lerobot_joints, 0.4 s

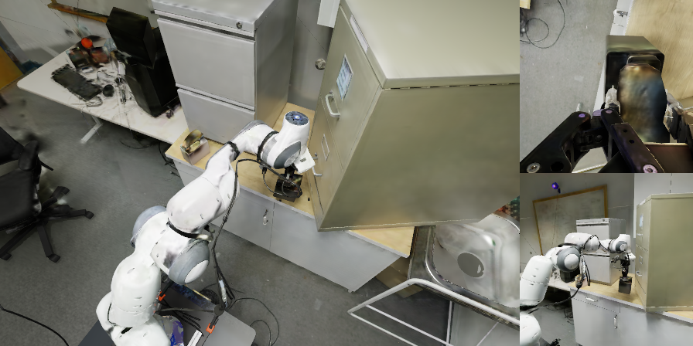R joints -10 26 -4 -74 1 103 61, 688 -159 200, 3 -1 -100, 97 26 3, 39. Camera 108 -355 1104, 50 28 -82, 50 -87 0
{"j1.pos": -10.2, "j2.pos": 26.4, "j3.pos": -3.7, "j4.pos": -73.9, "j5.pos": 0.8, "j6.pos": 102.7, "j7.pos": 61.4, "grip.pos": 47}

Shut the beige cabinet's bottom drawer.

{"j1.pos": -10.7, "j2.pos": 27.6, "j3.pos": -0.4, "j4.pos": -74.1, "j5.pos": -0.8, "j6.pos": 105.6, "j7.pos": 41.9, "grip.pos": 0}
